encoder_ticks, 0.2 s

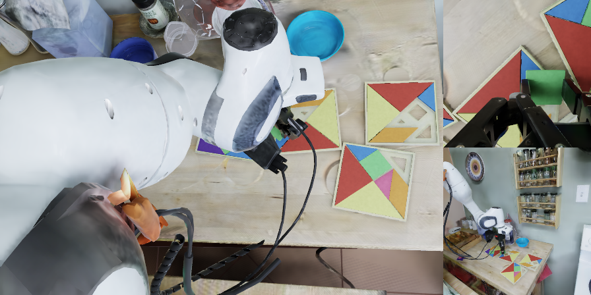R joints 19 9 -31 -146 13 154 16, 438 -103 37, -1 1 -100, 64 77 1, 41. Camera 144 -205 856, 28 24 -93, 7 -97 -23
2265,2154,1700,385,2200,3797,2225,41

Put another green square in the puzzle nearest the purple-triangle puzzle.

2250,2187,1701,420,2218,3796,2202,31
